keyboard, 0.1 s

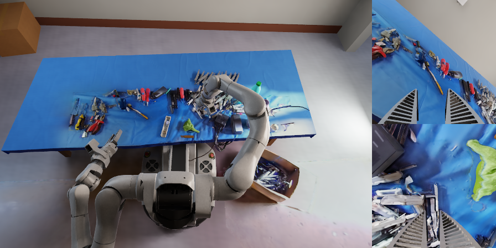R 120 1222 784, -11 97 23, -91 0 -42, 21. L -369 1111 540, 13 45 89, 75 -63 21, 50. Camera 1279, 2 88 48, 100 -2 0

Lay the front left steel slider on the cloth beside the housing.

-
